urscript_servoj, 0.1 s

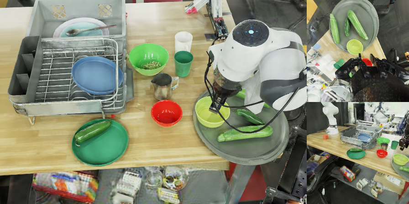R joints -12 -7 21 -154 -23 153 26, 439 33 186, 13 -21 -97, -2 98 -22, 38. Camera 285 673 941, 33 -56 -76, -86 -51 0
servoj([-0.2180, -0.1220, 0.3582, -2.6844, -0.4082, 2.6669, 0.4453])
rq_move(144)

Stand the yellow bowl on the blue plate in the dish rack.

servoj([-0.2601, 0.0405, 0.3597, -2.6097, -0.6184, 2.6990, 0.6099])
